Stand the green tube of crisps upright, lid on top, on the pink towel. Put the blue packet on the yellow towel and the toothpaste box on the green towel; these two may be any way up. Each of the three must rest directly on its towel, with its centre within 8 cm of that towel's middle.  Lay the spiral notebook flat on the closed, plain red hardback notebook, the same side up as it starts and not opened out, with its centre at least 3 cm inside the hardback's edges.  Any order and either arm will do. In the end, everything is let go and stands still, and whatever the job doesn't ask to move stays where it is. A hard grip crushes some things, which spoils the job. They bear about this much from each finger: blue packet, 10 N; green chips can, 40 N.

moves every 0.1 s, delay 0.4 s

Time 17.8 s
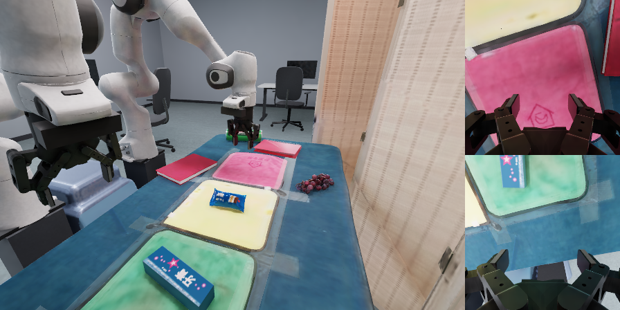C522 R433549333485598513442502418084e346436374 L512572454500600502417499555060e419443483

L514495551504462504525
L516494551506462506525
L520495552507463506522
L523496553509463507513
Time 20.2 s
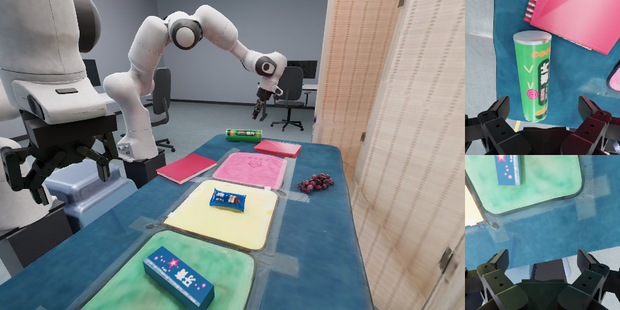C522 R432549332483598512441500419084e345436374 L531566546464593504489500401084e451465495

L508503497
L506502499
L504501500
hold
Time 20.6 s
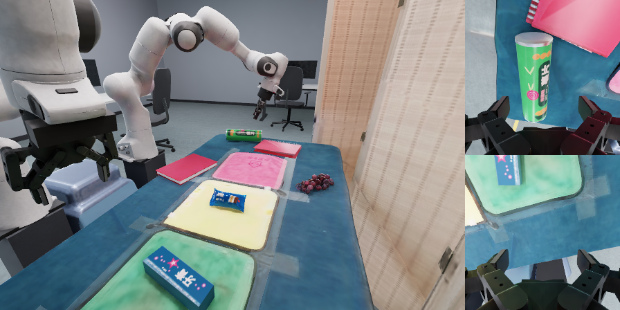C522 R432549332483598512441500419084e345436374 L532566545463593503491500400084e453466495

hold
L499498500
L498498499
L498499499
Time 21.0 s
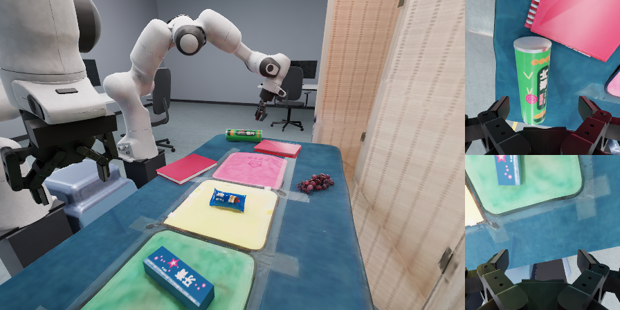C522 R432549332483598512441500419084e345436374 L534567545462593504491500400084e455469495

L498499498
L498499498
L498499498
L498499498
L496511502
L494523507499502500500
L491541513499504499500
L491556519500506499500
L489562518499505499500
L487561514499504499500
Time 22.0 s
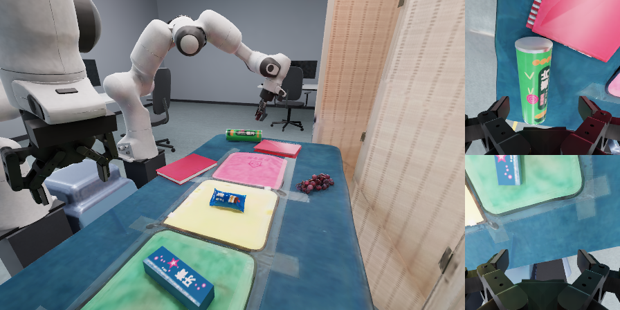C522 R432549332483598512441500419084e345436374 L533567545462592504492500400084e455470495

L489550509499503499500
L491540506499503498500
L495529503499503498500
L497522503499503498500
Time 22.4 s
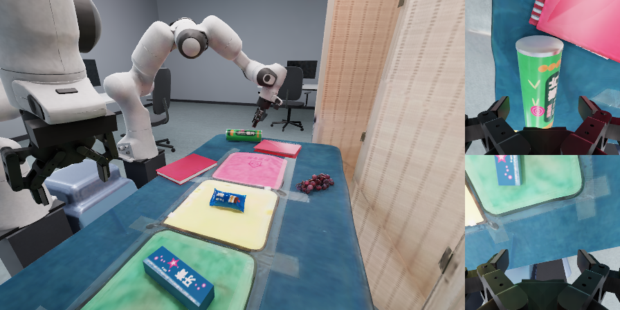C522 R432549332484598512441500419084e345436374 L530580549461592505490501401084e457472495

L498518503499503498500
L499516503499503498500
L501513503499503498500
L502510503499503498500
